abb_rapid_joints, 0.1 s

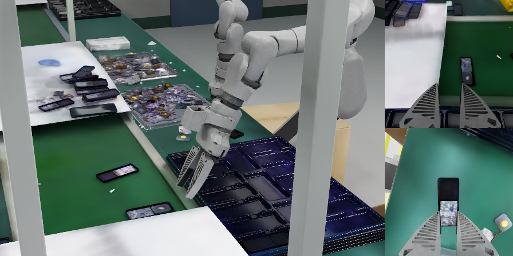R joints 36 -9 -127 -114 73 -55 13, 352 -20 26, 4 -5 -100, 94 35 2, 39. L joints 2 61 67 -62 -78 59 -1, 676 491 103, 48 0 -88, 0 -100 0, 55. Camera 1126 1698 837, -33 -85 -40, -93 36 0
T_ROB_R: MoveAbsJ [35.5,-9.4,-127.3,-114.4,72.9,-54.7,12.8], vmax, fine, tool0;
T_ROB_R: g_MoveTo 38.8;
T_ROB_L: MoveAbsJ [2.5,60.7,67.0,-62.2,-78.1,59.2,-0.9], vmax, fine, tool0;
T_ROB_L: g_MoveTo 54.8;

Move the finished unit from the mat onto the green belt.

T_ROB_R: MoveAbsJ [35.6,-9.4,-127.3,-114.5,73.0,-54.8,12.8], vmax, fine, tool0;
T_ROB_R: g_MoveTo 27.7;
T_ROB_L: MoveAbsJ [2.2,63.7,68.3,-62.5,-75.6,59.5,-5.7], vmax, fine, tool0;
T_ROB_L: g_MoveTo 54.6;
